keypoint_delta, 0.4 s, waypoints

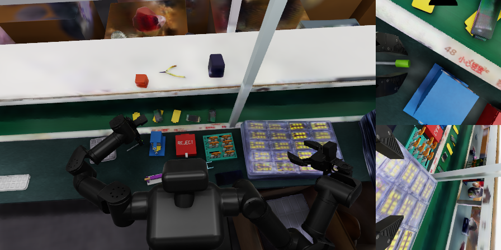R 515 1009 401, -43 59 68, 86 3 52, 108. L -325 1243 539, 8 100 4, 55 -1 -84, 36. Camera 1274, -1 89 46, 100 2 0

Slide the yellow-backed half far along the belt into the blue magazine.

L491434479545501528463485561
